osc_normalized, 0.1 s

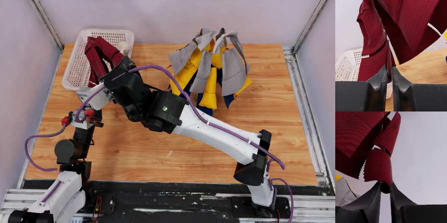R 303 137 420, 85 47 -23, 15 21 97, 13. L 293 259 247, 90 -23 38, -20 -97 -11, 7. Camera -161 -6 962, 50 3 -87, 3 -100 -2

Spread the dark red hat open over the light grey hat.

[0.000, 0.000, 0.000, 0.000, 0.000, 0.000, 0.88, 0.000, 0.000, 0.000, 0.000, 0.000, 0.000, 1.00]
